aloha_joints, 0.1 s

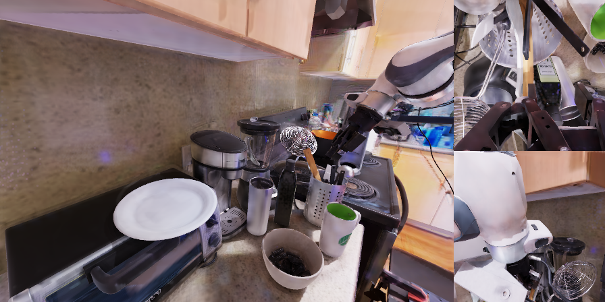R joints 11 -30 -43 -143 11 129 -65, 425 -171 271, 36 35 -86, -49 86 15, 43. Camera 318 493 486, 62 -71 -34, -75 -66 2
[0.200, -0.527, -0.753, -2.490, 0.200, 2.245, -1.137, 0.51]

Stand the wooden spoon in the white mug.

[0.377, -0.419, -0.998, -2.356, 0.350, 2.157, -1.404, 0.46]
